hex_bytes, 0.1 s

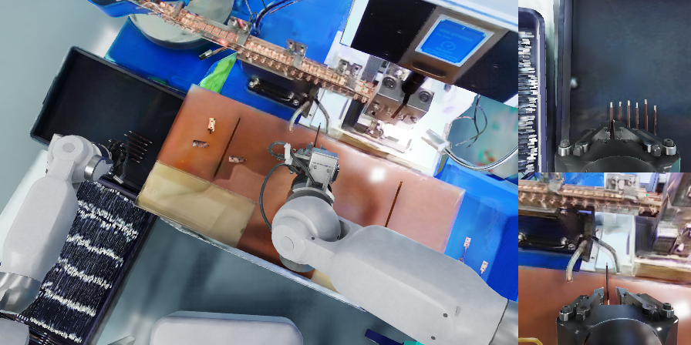R 121 754 271, 18 71 68, 97 0 -25, 17. L -379 1021 338, 1 94 34, 40 -32 86, 5. Camera 771, 0 96 27, 100 0 0

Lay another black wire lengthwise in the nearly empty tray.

7E9800811800800800CC98027FD804800800800C9D
